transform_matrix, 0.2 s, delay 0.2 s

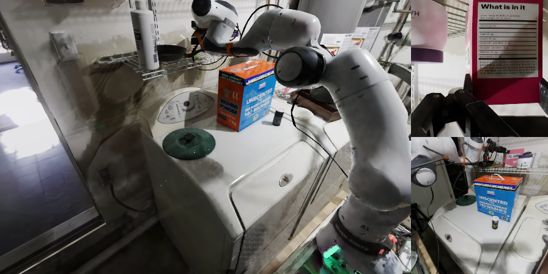R 928 -156 422, 71 -62 -33, 65 76 0, 63. Camera 6 534 562, 65 -49 -58, -59 -81 1
matrix: -0.249 0.654 0.714 0.928 0.213 0.756 -0.618 -0.156 -0.945 -0.002 -0.327 0.422; gripper: 0.063

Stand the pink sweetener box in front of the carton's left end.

matrix: -0.247 0.660 0.709 0.923 0.215 0.751 -0.624 -0.148 -0.945 -0.002 -0.327 0.436; gripper: 0.022
